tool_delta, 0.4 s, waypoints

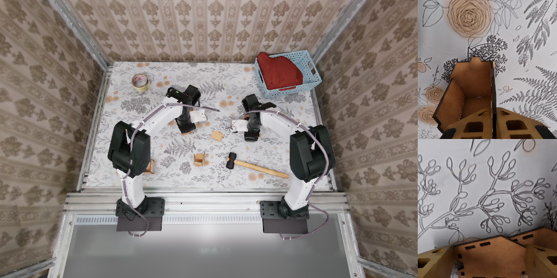R 203 836 328, 1 100 7, 3 -7 100, 54. L -100 790 329, -1 100 -1, 40 -1 -92, 2. Camera 850, 1 94 33, 100 -1 0

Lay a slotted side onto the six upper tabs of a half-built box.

R500501500501500500490 L489512526494493502498
